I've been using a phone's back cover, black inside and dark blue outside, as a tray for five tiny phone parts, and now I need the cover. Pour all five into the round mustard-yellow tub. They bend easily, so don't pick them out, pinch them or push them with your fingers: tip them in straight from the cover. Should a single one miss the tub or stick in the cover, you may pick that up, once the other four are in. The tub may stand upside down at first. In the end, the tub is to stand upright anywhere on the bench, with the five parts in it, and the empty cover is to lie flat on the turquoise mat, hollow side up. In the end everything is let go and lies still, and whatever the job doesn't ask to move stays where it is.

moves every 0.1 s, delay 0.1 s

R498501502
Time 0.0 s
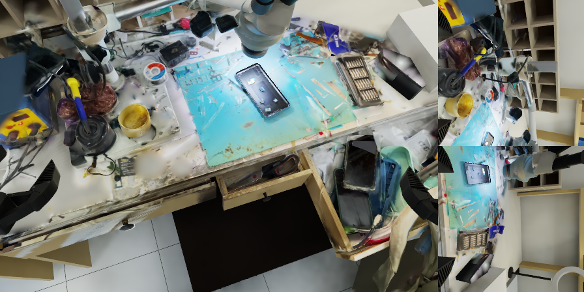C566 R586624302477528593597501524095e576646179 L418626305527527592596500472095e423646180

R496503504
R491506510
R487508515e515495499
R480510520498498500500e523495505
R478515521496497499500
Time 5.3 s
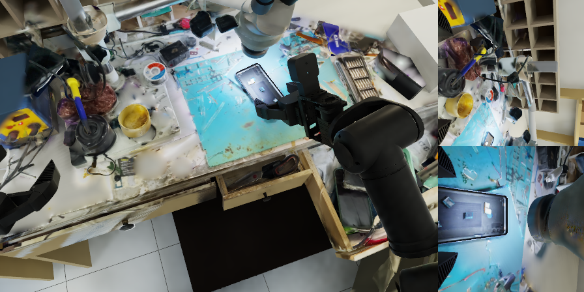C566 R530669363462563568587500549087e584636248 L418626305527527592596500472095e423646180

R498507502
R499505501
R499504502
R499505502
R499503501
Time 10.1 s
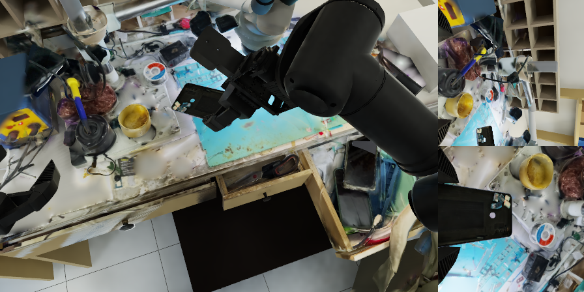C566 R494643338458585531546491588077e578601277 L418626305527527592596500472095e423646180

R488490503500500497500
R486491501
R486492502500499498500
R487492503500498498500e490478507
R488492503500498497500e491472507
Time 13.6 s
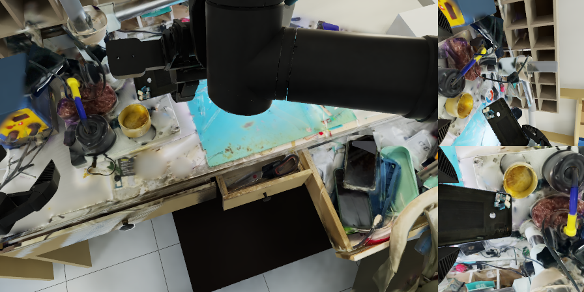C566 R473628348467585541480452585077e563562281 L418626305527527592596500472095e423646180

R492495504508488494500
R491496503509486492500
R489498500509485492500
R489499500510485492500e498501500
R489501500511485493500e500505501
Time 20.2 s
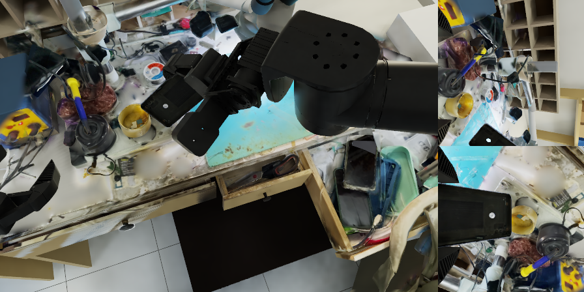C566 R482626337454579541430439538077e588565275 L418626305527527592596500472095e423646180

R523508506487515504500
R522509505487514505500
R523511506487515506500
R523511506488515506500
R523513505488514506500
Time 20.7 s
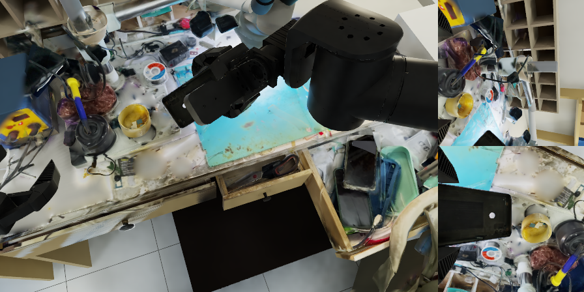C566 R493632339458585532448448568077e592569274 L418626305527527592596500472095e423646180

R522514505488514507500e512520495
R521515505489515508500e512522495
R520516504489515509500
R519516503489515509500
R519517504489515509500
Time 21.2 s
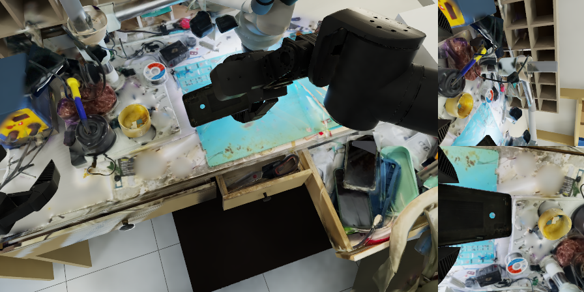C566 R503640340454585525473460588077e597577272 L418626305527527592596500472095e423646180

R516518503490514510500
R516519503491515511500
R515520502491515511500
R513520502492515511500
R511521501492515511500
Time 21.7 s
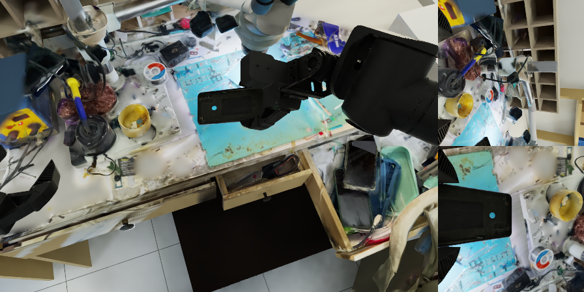C566 R510649341445580523503475597077e602587267 L418626305527527592596500472095e423646180

R510522499492514512500
R508522499493514512500e509528484
R507522498494515512500e509529483
R503523497494515513500
R501523496495513513500
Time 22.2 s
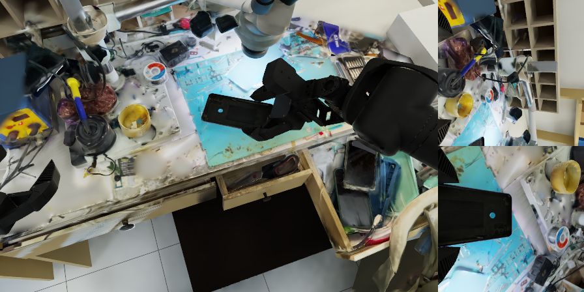C566 R513660341436571528531491595077e606598261 L418626305527527592596500472095e423646180

R502515498497508508500
R503513501499505504500
R500509505500504503500
R501513502499504503500
R499510502499503502500
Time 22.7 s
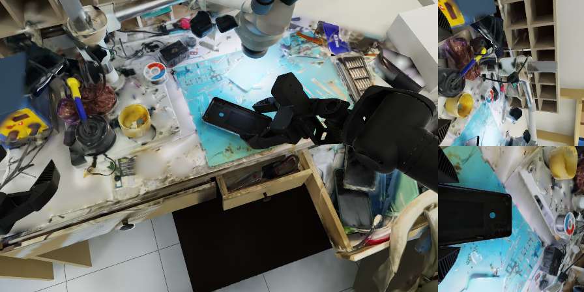C566 R513668341431565533543499590077e608605257 L418626305527527592596500472095e423646180

R500508502499502502500
R500503502
R501504501
R500504501
R500506501
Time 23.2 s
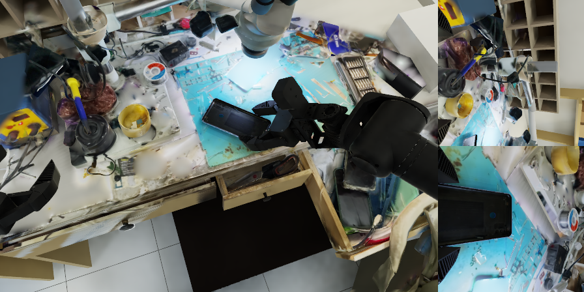C566 R513671341431563534545500589077e607608257 L418626305527527592596500472095e423646180

R500507500
R500505500
R500502500
hold
hold
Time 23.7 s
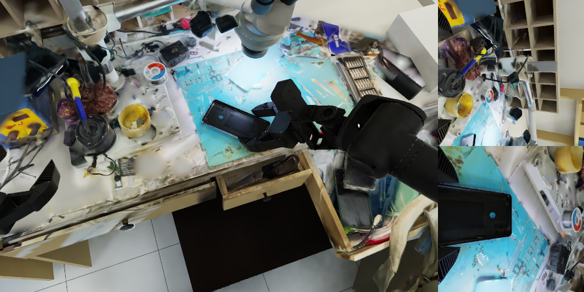C566 R513673341431563534545500589077e606608257 L418626305527527592596500472095e423646180

hold
R501501500500500500518
R501501500500500500518
R500500500500500500515
R500500500500500500507
hold
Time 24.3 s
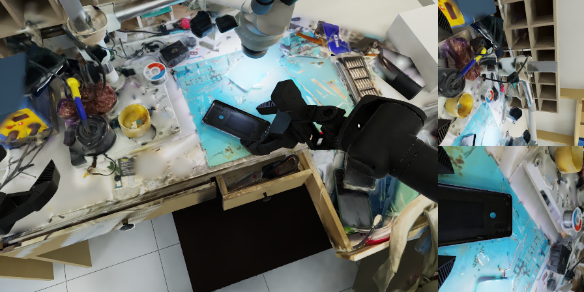C566 R513673341431563534545500589093e606608257 L418626305527527592596500472095e423646180

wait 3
R500497500
R500494500
R502486499
R505479499
R510471497
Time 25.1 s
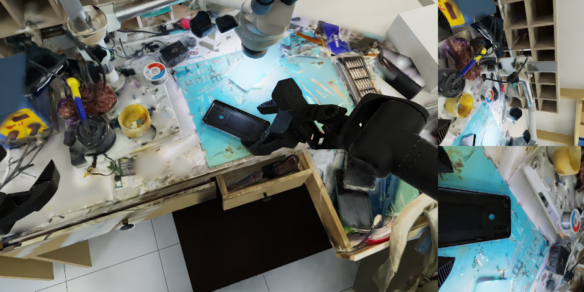C566 R513671341431564534545501589094e608607256 L418626305527527592596500472095e423646180

R513467495
R514468494
R513472494
R510479495
R507484498
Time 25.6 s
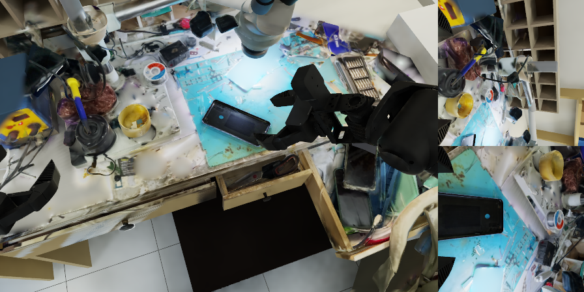C566 R520658338431564534545501589094e614601253 L418626305527527592596500472095e423646180

R502491499e502501496
R501495500e501503498
hold
R499499499
hold
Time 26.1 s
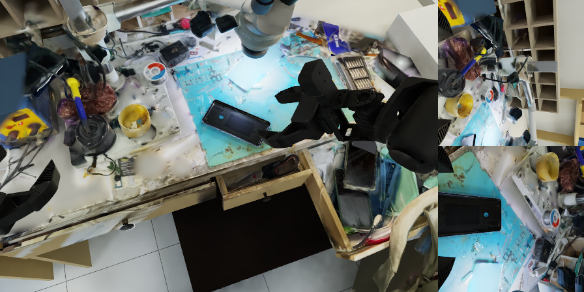C566 R521655338431563535545500589094e615600251 L418626305527527592596500472095e423646180

hold
hold
hold
hold
hold
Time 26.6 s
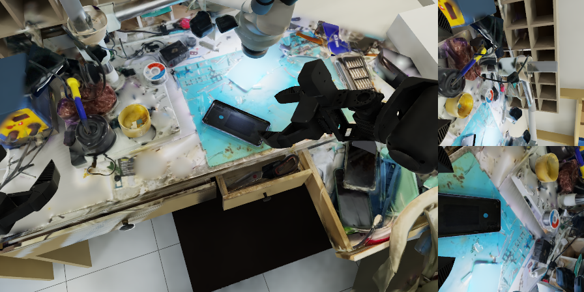C566 R521654337431563534545501589094e615600251 L418626305527527592596500472095e423646180

hold
hold
hold
hold
hold
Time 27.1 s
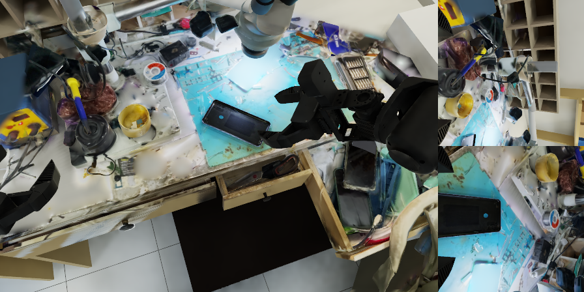C566 R521654337431563534545500589094e615600251 L418626305527527592596500472095e423646180

done
